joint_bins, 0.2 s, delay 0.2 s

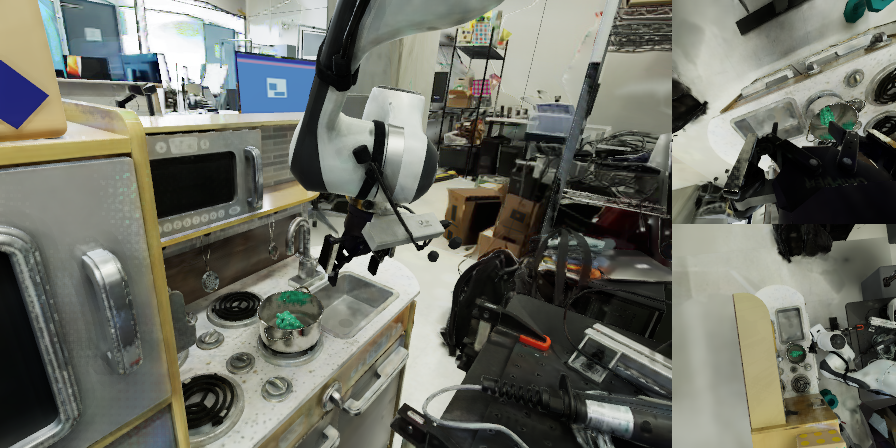R joints 33 47 -33 -119 65 161 -33, 590 -68 152, 20 -6 -98, 30 95 0, 88. Camera 248 398 484, 60 -72 -36, -75 -66 5

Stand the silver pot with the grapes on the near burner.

128 129 128 129 128 128 128 254
